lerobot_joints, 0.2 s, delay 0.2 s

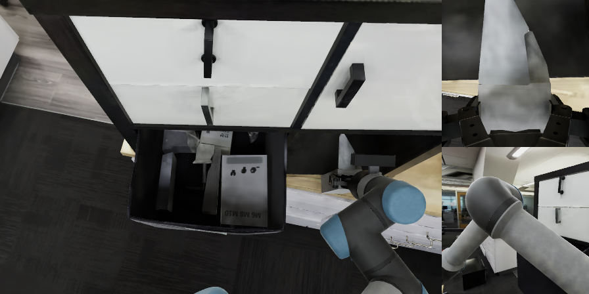R joints -227 -46 79 -138 -71 -53, 690 -421 164, 40 5 -91, 14 -99 0, 58. Camera 402 -115 1051, 34 5 -94, 17 -99 1
{"j1.pos": -226.9, "j2.pos": -45.5, "j3.pos": 79.3, "j4.pos": -138.1, "j5.pos": -70.6, "j6.pos": -52.7, "grip.pos": 68}

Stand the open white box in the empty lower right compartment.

{"j1.pos": -229.7, "j2.pos": -42.8, "j3.pos": 85.6, "j4.pos": -157.6, "j5.pos": -56.0, "j6.pos": -50.2, "grip.pos": 21}
